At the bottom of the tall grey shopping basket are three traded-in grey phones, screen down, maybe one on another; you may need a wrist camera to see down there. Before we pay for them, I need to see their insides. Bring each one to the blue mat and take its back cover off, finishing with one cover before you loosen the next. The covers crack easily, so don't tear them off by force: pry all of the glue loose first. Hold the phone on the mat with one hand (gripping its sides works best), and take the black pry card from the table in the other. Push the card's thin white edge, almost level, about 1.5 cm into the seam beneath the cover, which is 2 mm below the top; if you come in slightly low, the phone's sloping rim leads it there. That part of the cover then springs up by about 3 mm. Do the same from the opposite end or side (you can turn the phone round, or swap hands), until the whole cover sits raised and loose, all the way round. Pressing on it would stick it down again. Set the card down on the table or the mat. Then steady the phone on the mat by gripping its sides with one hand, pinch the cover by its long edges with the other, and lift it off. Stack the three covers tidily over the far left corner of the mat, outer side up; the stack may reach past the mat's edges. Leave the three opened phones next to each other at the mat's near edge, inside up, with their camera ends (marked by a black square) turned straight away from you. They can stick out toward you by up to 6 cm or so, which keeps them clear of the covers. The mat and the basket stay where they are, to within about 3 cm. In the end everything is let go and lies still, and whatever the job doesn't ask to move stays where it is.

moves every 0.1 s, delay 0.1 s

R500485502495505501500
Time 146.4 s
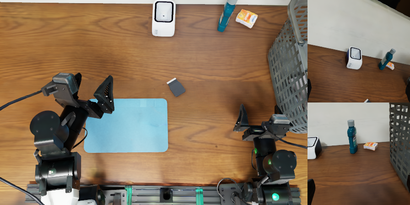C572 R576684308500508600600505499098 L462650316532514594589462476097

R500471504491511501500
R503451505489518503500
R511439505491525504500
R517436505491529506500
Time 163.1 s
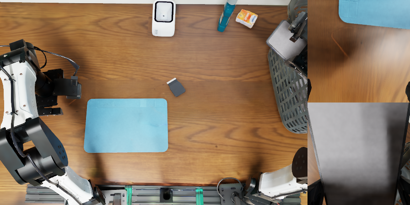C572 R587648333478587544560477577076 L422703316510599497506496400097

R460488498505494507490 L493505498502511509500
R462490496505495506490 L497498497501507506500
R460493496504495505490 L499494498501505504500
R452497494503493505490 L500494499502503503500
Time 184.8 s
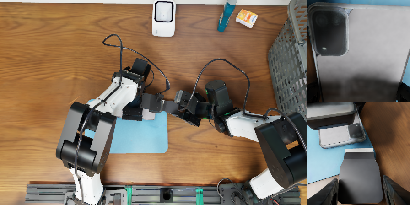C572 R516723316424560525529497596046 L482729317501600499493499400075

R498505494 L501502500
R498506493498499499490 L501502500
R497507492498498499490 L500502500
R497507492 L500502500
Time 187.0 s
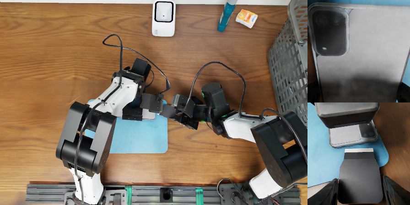C572 R514724313424561521525498597046 L482729317501600499493499400075

R500498507 L500502500
R500495507 L500502500
R499495507 L500502500
R499495507 L500502500
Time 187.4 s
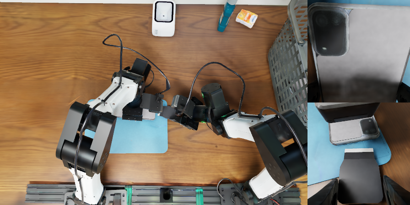C572 R514726312424562520525499597046 L482729317501600499493499400075

R499495507 L500502500
R498495506 L500502500
R499496504 L501502500
R500498502 L501502500
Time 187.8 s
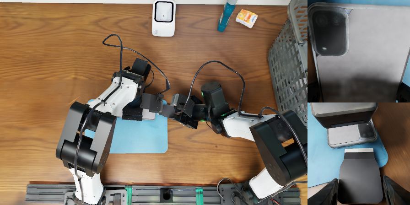C572 R514725314424561521525498597046 L482729317501600499493499400075

L500502500
L500502500
R498499499 L500502500
R495499497500498501490 L500502500
R493499494 L500502500
R492499493500497500490 L500502500
R491498493500496501490 L500502500
R490496493501496501490 L500502500
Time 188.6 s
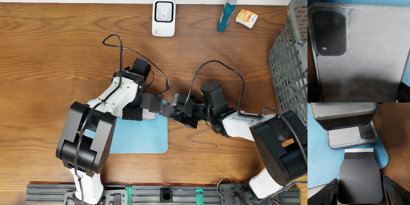C572 R513725313424561520524498597046 L482729317501600499493499400075

R490496493501496501490 L501502500
R490496491501496501490 L501502500
R491496493501497501490 L500502500
R491496493501497501490 L500502500
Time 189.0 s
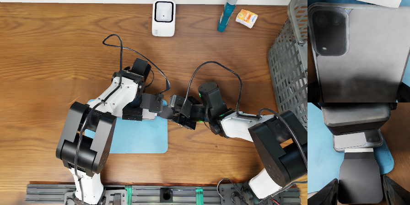C572 R512724312423561519522498598046 L482729317501600499493499400075

R489497495500495501490 L500502500
R487499497500494500490 L500502500
R484500498500493500490 L500502500
R483501499500492501490 L500502500
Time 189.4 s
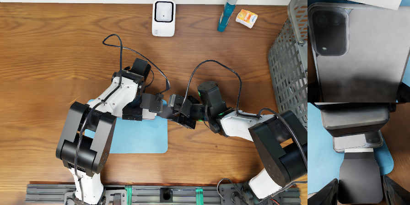C572 R511724313423562517521498598046 L481729317500600499493499400075

R484501499500492501490 L501502500
R483501498500492501490 L502502499
R486501497501493500490 L504502499
R490501494501496501490 L505502499
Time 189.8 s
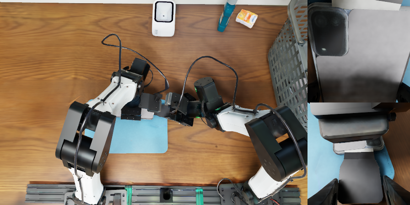C572 R509724314422562513516499599046 L480729318498600499494499400075

R493501492501498501490 L506502499
R495502489500500501490 L506502499
R495502489 L506502499
R495501490 L506502499
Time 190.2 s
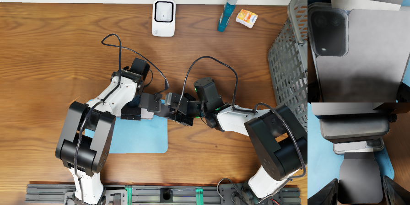C572 R509724314422561514516498599046 L480729318498600499494499400075

R495501490 L506502499
R495501490 L506502499
R495501490 L506502499
R495501490 L506502499
R495501490 L506502499
R495501490 L506502499
R497501488 L506502499
R498500485500501500490 L506502499
R499500484 L506502499
R500500482 L506502499
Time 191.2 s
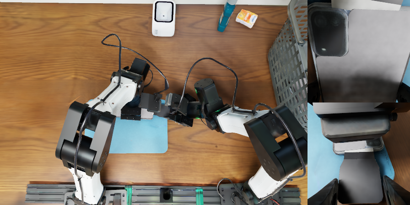C572 R509724314422560515517497598046 L480729318498600499494499400075

R501500482498500499490 L506502499
R501500482 L506502499
R500500484 L505502499
R500501484 L505502499
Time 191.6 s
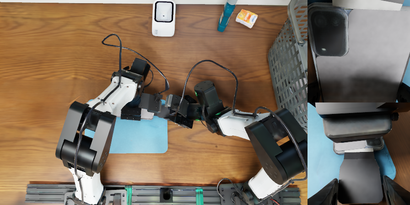C572 R509724313423561517520497598046 L480729318498600499493499400075

R500501485 L505502499
R500501484 L505502499
R499500485 L505502499
R499501487 L505502499
R499500494 L505502499
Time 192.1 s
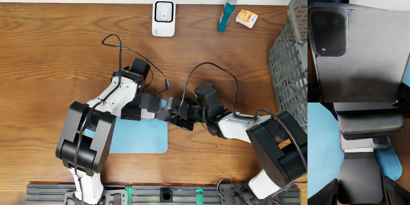C572 R509724310423561516518498598046 L480729318498600499492499400075

R499500497 L505502499
L505502499
L505502499
L505502499
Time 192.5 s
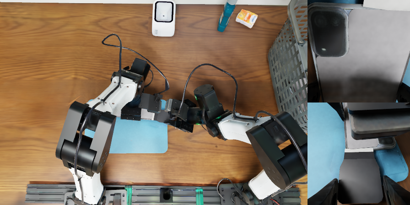C572 R509724309422561515517498599046 L480729318498600499492499400075

L505502499
R498500502500500500490 L505502499
R496500504500498500490 L505502499
R494500505500497500490 L505502499
R491500507501496500490 L505502499
R489500508501495501490 L505502499
R487501510501494501490 L505502499
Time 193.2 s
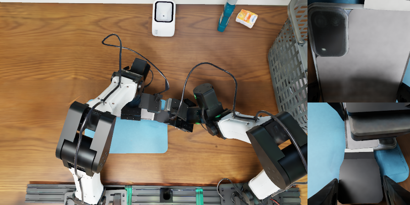C572 R509724309423562513516500599046 L480729318498600499492499400075

R485501511502493501490 L505502499
R484501511503493501490 L505502499
R484501511503494501490 L505502499
R484501511503495501490 L506502499
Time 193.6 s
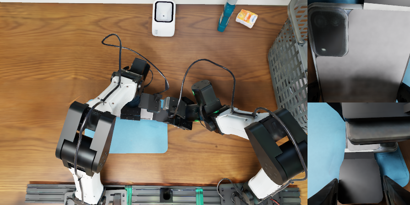C572 R507724310422562509512501599046 L479729318497600499493499400075

R488501509503497501490 L507502498499500497490
R492501507503499501490 L508502498499500497490
R493501506 L509502498499501497490
R493501506 L509502498499501497490
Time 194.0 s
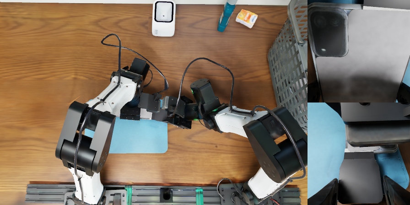C572 R507724310422562508511501599046 L479729318497600499494499400075

R493501506 L509502498499501497490
R493501506 L509502498499500497490
R493501506 L509502498499500497490
R493501506 L509502498499501497490
R493501506 L509502498499501497490
R493501506 L509502498499501497490
R491501508502498501490 L510503498499501497490
R489501509502497501490 L511503498499500497490
R487501511502496501490 L512503498499501497490
R486500513502496501490 L513504498499501497490
R486501513503496501490 L514504498499501497490
R491501510502497501490 L514504498499501497490
R498502507501500501490 L513504498499500497490
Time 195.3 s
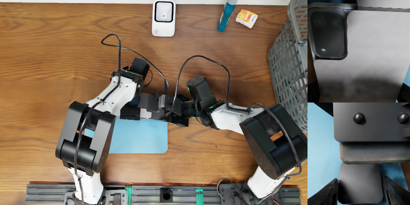C572 R504724311422562506507500600046 L479729318497600499494499400075

R501501505501502501490 L511503498499500497490
R501501504 L511503498499500497490
R504501502501503500490 L510503498499501497490
R506501501501504500490 L509502498499501497490
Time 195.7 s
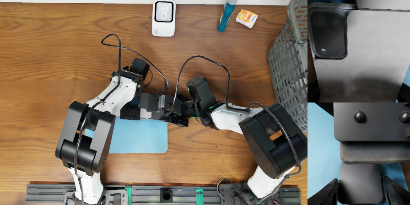C572 R504725311421561506507499600046 L479729318497600499494499400075

R506501501501504500490 L509502498499501497490
R505501503500504500490 L509502498499501497490
R503500506500504499490 L509502498499501497490
R503500506501503499490 L509502498499500497490
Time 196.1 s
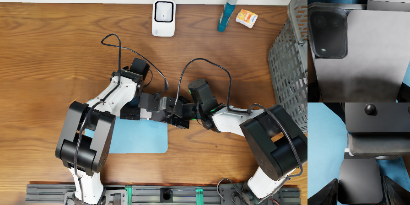C572 R505725310421561507508500600046 L479729318497600499494499400075

R503500506501503499490 L509502498499500497490
R503500506501503499490 L509502498499501497490
R503500506501503499490 L509502498499501497490
R503500506 L509502498499501497490
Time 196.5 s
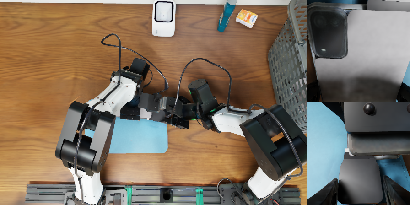C572 R505725310421561507509500600046 L479729318497600499494499400075

R502500505 L509502498499501497490
R501500504 L509502498499501497490
R500500502 L509502498499501497490
R500500502 L509502498499500497490
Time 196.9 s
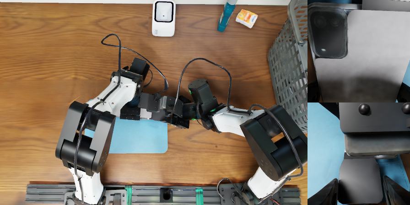C572 R505725311421561508510500599046 L479729318497600499494499400075

L509502498499500497490
L509502498499501497490
L509502498499501497490
R507500498501503500490 L507502498499501497490
R515499496501507500490 L506502499499501497490
R522500501500510500490 L504502499499500497490
R525499509499511500490 L503502499499500497490
R525498517499511501490 L503502499499500497490
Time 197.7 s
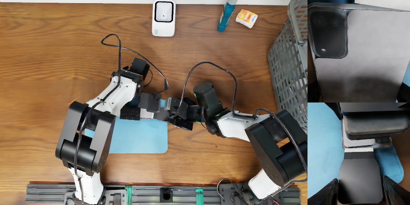C572 R510725311423562516518497598046 L479729318497600499494499400075

R524496519499510502490 L504502499499501497490
R522495518500509502490 L504502499499501497490
R521495517500508502490 L504502499499501497490
R513495510500505502490 L506491503502501495490
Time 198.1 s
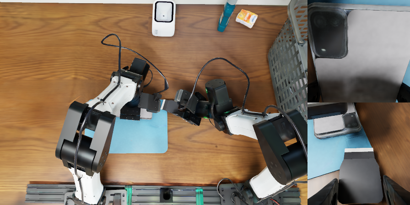C572 R518724318426562526531497595046 L479729318497600499494499400075

R506496503 L507480507506501494490
R500497499 L504470511509497493490
R499497498 L501460516512493492490
R499498498 L501458516513485491490
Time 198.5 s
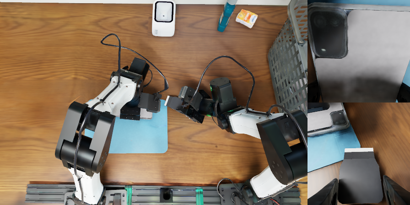C572 R520724320427562529534496594046 L479728318498600500494500400075

R499498498 L503460514512478491490
R499498498 L505469510509459490490
R499498498 L505476508506442489490
R498498498 L504478507504429487490
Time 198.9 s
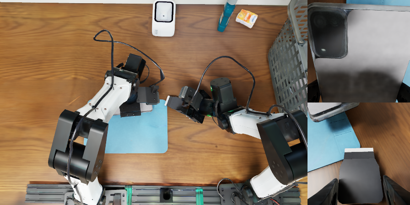C572 R521724320427562529535497594046 L478722320500600506518506402075

R498498498 L504479507504422487490
R498499499 L504479507504418486490
L504479507504417486490
L504479507504416486490
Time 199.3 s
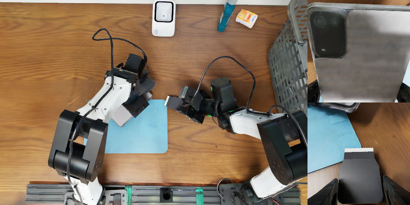C572 R520723320426561529534497594046 L478722320501600507578504438075

L504479507504415486490
L504479507504415486490
L503479507504415486490
L503479507504415486490
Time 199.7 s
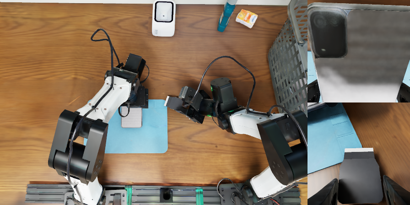C572 R520723320426561528534497594046 L478722320501600507599498512075

L503479507504415487490
L502479507504415487490
L502479507504415487490
L502485505503431490490
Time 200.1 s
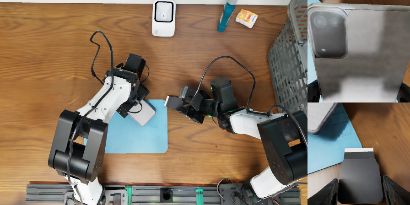C572 R520723320426560528534497594046 L479722320501600507560494580075

L501491503501446492490
L500500501499466496490
L500507499497480498490
L499508498497489499490
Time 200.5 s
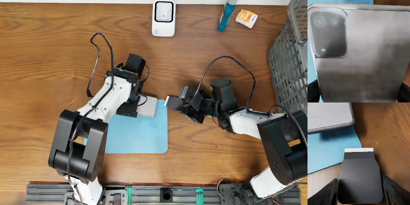C572 R520723320426560528534497594046 L479723320500600506515494599075

R498501498500499500490 L500507499498493499490
R496503497499498500490 L500504500499496499490
R494504495499497499490 L500504500499497499490
R495504496 L500502500
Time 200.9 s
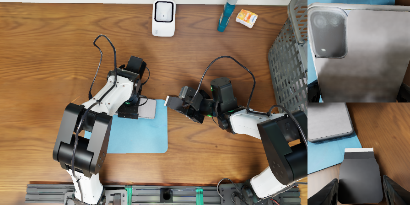C572 R520723320425560528534497594046 L478728319499600501510499600075

R493504495499497499490 L500501500500498499490
R492504493499496499490 L500502499
R491505492499496499490 L499503497499498500490
R490505492499496499490 L499505496498498500490
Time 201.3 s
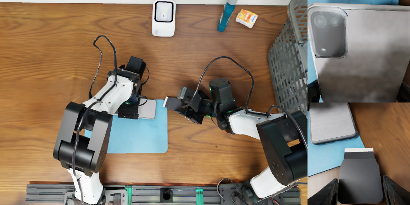C572 R519723319425560527532497595046 L478728318499600500509500600075

R492505493499496499490 L499505496
R495505495499497499490 L499505496
R497505497 L499504496
R497505497 L499503496
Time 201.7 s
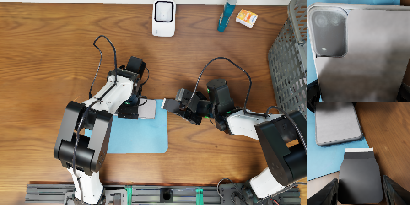C572 R517723318424560526530497595046 L478729318500600500509500600075

R497505497 L499503497
R498504498 L499503496
R498502499 L499503497
L499503497
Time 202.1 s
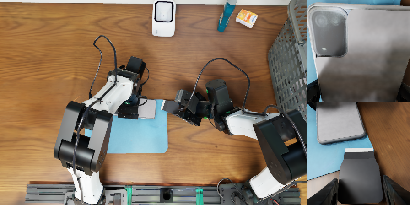C572 R517724317425561524529498596046 L478729318500600500509500600075

L499503497
L499503497
L499503497
L499503497
R498500498 L499503498
R495501496499498500490 L500503499
R493501494 L500503499
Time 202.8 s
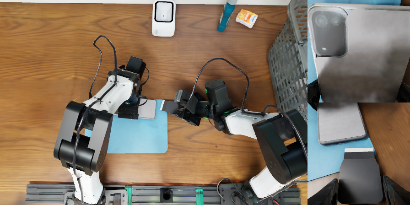C572 R516724317424561523528498596046 L478729318500600500509500600075

R493500494500497500490 L500502499
R493500494 L500502499
R493500494500497500490 L500502499
R493500493 L500503499
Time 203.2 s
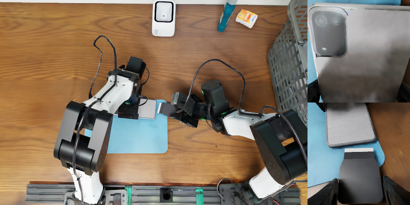C572 R514725314424561520524498597046 L478729318500600500509500600075

R493500494500497500490 L500502499
R494499495 L500502499
R494497496501498501490 L500502499
R493496494501497501490 L500502499
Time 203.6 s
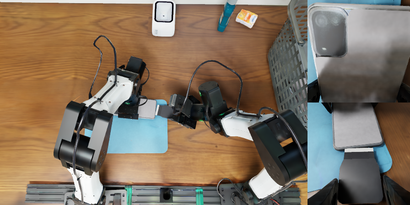C572 R512725313423561518522498597046 L478729318500600500509500600075

R491496492501497501490 L500502499
R490496492501496501490 L500502499
R489496491501496501490 L500502499
R487497494501494501490 L501503499
R485499496500493500490 L501503499
R483499498500492500490 L502503499
R482502498500492501490 L502503499
R483502499500492501490 L504503499
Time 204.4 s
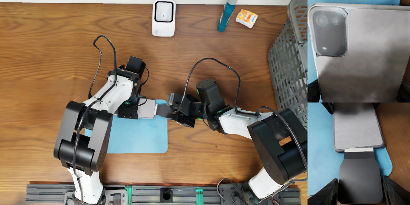C572 R510724314423562516520499598046 L478729319498600500508500600075

R482502499501491501490 L506504499
R482501499501491501490 L506504499
R482501499502491501490 L507504499
R489500499502493500490 L507503499
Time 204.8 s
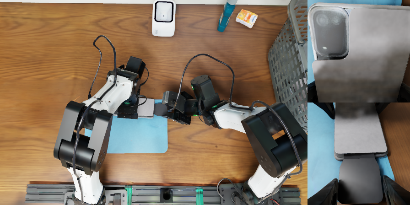C572 R506725315422562510513500599046 L477729319497600500506500600075

R499500498501498500490 L505503499
R504500496501501500490 L504503499
R506501493 L503502499
R506502492500503500490 L503502499
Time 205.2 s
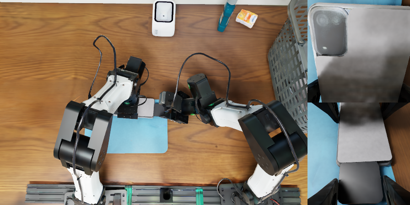C572 R504725314421561508509499600046 L477729319497600500506500600075

R506501493 L503502499
R506501493499502499490 L504502499499502498490
R506501494 L504502499499502498490
R505500494 L504502499498502498490
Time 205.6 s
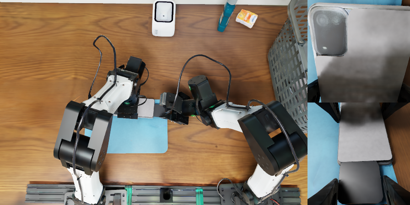C572 R504725314421560509510498599046 L477729319497600500506500600075

R505500494 L504502499498502498490
R504501496 L504502499
R503500499 L504502500
R502500500 L504502499
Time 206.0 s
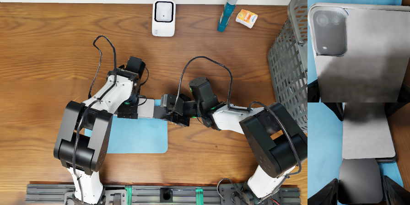C572 R505725312421560509510499599046 L477729319497600500506500600075

L504502499
L504502499499502498490
L504502499499502498490
L504502499499502498490
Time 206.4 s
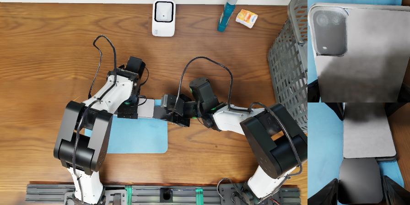C572 R505725312421561509511499599046 L477729319497600500506500600075

L504502499498502498490
L504502499498502498490
L504502499
R508500501 L503502500
R515500500 L501502499
R521499499 L502502499499502498490
R524499499 L502502499499502498490
R525499502500501502490 L502502499498502498490
